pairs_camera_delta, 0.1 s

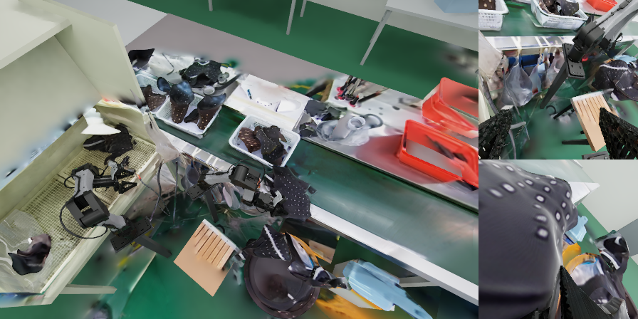R 270 307 1316, 91 38 16, -1 40 -92, 11. L -548 100 1173, 81 -4 58, 51 54 -67, 94. Camera 1315, 0 -51 -86

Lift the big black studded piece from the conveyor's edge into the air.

R: position x=-3 y=-8 z=-8 rotation rx=+1.0 ry=-2.7 rz=+2.6 grip=-11 | L: position x=+0 y=+0 z=+0 grip=+1
